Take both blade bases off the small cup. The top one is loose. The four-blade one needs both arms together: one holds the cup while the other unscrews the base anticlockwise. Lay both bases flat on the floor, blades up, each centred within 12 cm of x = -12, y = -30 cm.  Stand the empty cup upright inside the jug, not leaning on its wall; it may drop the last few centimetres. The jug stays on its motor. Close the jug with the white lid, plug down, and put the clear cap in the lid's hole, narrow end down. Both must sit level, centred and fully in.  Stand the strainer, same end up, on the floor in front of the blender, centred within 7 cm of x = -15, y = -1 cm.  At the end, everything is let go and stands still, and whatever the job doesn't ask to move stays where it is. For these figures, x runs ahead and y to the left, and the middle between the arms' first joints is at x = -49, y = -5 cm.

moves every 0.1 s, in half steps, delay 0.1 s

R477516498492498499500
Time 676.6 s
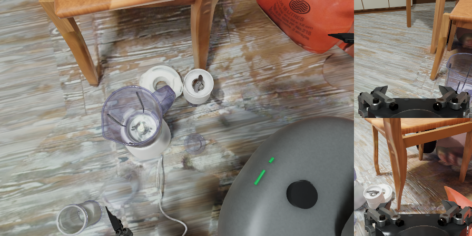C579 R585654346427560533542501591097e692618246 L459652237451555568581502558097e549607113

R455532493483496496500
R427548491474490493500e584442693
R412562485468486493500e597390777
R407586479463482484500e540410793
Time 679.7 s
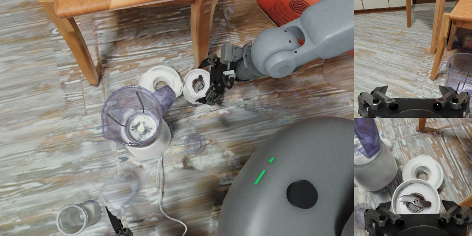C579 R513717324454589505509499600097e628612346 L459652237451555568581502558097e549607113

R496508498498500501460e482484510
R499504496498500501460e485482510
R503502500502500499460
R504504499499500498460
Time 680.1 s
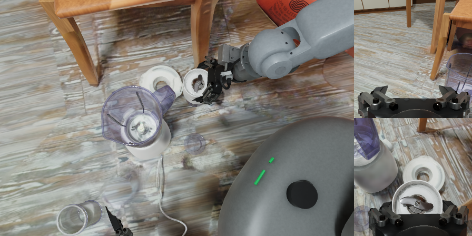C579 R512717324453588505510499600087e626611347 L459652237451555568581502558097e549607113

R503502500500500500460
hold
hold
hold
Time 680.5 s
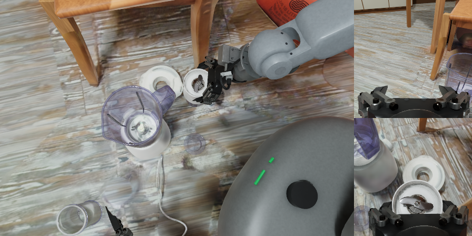C579 R512717324453588505510499600087e626611347 L459652237451555568581502558097e549607113

hold
R502492499
R502484499
R514474498499498498490
R524468501498496501490e515456524
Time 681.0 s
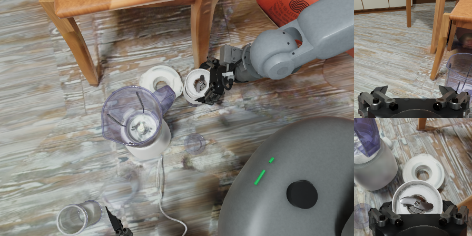C579 R514716324454589505509499600087e628608348 L459652237451555568581502558097e549607113

R555474503500492503490e537444529
R587488500500486500490
R608514501500484497490
R602526506500484500490
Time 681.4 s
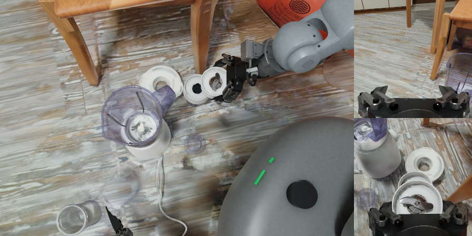C579 R528713324453588501501499600087e637601351 L459652237451555568581502558097e549607113

R599556503499486498490
R593576502499486498490
R586588503499484498490
R585592507500484497490
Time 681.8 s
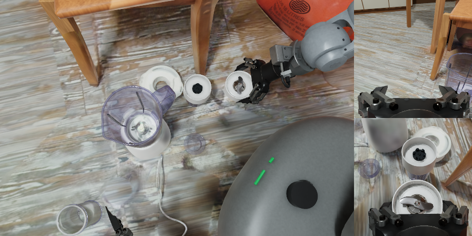C579 R546727324453588495488500599087e645599351 L459652237451555568581502558097e549607113

R572590508502488499490
R559584505502490499490e509534482
R537574500499492498490e499540480
R514562504
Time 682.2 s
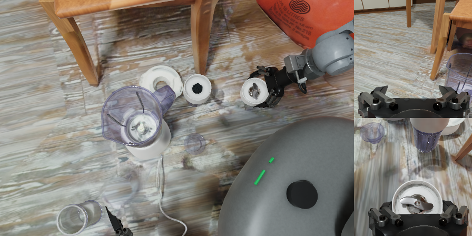C579 R560744324455589491480500598087e646603348 L459652237451555568581502558097e549607113

R492546506
R492538499
R492522499
R493514498
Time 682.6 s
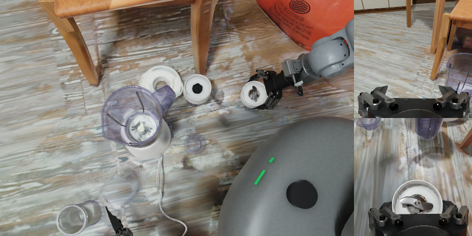C579 R560752325455589491481500598087e644608346 L459652237451555568581502558097e549607113

R493504498501500502514
R495500497500500500510
R497500497500500500509
R495498497
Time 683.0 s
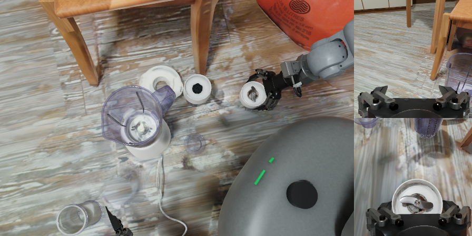C579 R559753325455589492481499598095e644609346 L459652237451555568581502558097e549607113

R495498497
R495498497
R495498497
R496500498
hold
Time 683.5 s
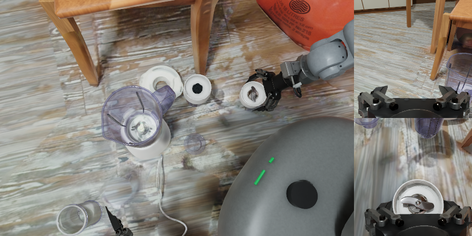C579 R559753325455589492481499598095e643609346 L459652237451555568581502558097e549607113

hold
hold
hold
R500482500 L523508512500508497500
R500464500 L546518524500518494500
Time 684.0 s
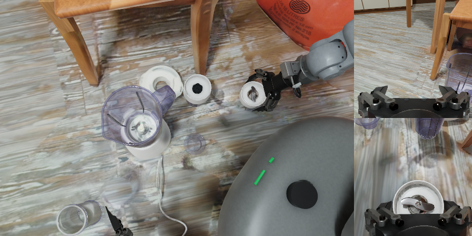C579 R559752324455589491480500598095e644608346 L460652238452555569582501557097e547604113

R500442503 L574530535501528492500e464444478
R498430504 L589536540501532489500e451436479
R480434501499504511500 L601544543501536486500
R460442499498506520500 L603544544502538487500
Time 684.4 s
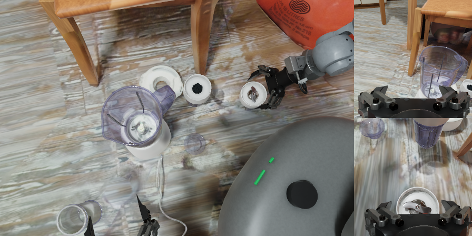C579 R557739325452587492481499598095e648604348 L478658246473556578593494536097e539597111

R439464496496512532500 L596544545499538490500
R418478496495516544500e509546474 L591542549498540494500
R421498496493518545488e499568462 L580540555494544502500e399484535
R415500501493520548488 L573542559492546506500e401504547
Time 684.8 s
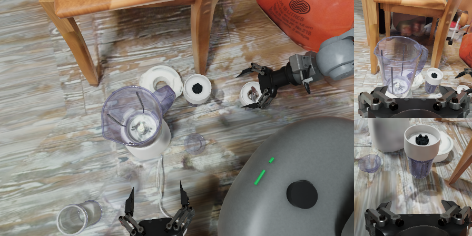C579 R542733323428569495492499600093e650609344 L497666256499558582599491508097e526596115

R426502505495516538491 L563540562492548515500
R441506498499510527500 L560542565489548517500
R454502502500506516500 L555538569490546516500
R466504497 L554534570493544516500
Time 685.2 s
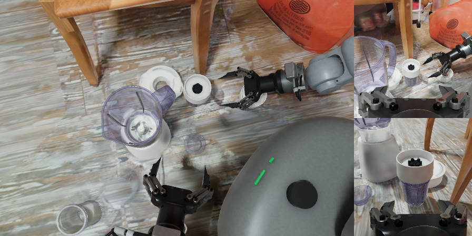C579 R530733324415552500500501600085e646619339 L510675268519565574596502473097e512605128

R483500501 L546532558493534514500
R493500501 L541526552495526510500
L527520535497514505500
L518512524
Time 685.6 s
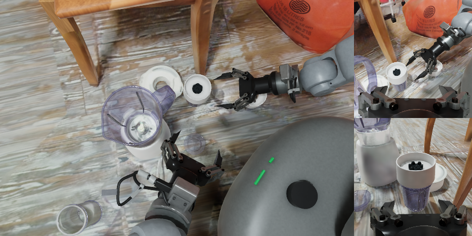C579 R528733324415552500501501600085e644621338 L517680277527569567589508456097e507615140

L508508509
L501502504
L496502501
hold
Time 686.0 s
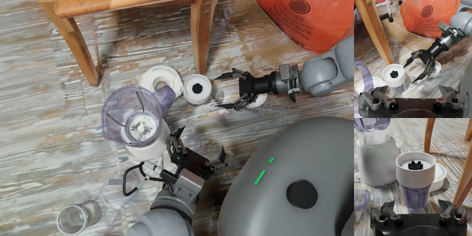C579 R527733324415552500501501600085e644621338 L519681279528569566589508455097e507617143

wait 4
R486506499 L501500502502510509500
R473514499 L503500503506520516500
R456520498 L505502503507530523500
R449526501 L504506502507536530500
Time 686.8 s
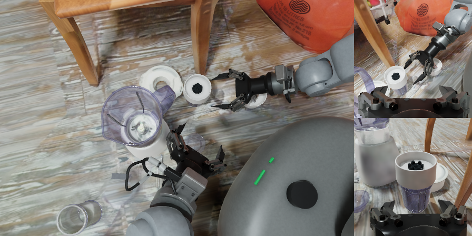C579 R523736324415552500501501600085e640623336 L518682280528570565581519444097e505616144

R445528500 L505504503510540533500
R448528500 L507506502510542533500
R457524499 L508506504510542533500
R464518501 L507506502508540535500
